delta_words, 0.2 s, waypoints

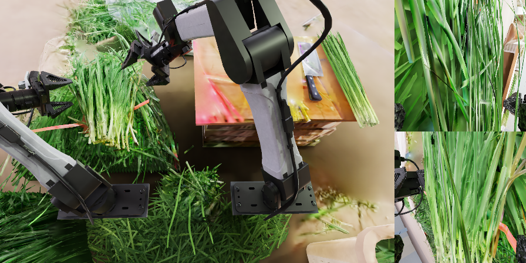R -173 522 447, -78 60 -16, 61 79 -4, 93. L -408 584 418, 68 48 55, 35 -88 33, 93. Camera 859, 2 90 44, 100 -2 0

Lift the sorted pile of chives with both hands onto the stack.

R right 18 up 79 away 6 tipaway 4 tipleft 4 open 1 L left 26 up 63 near 24 tipnear 2 ccw 1 open 1
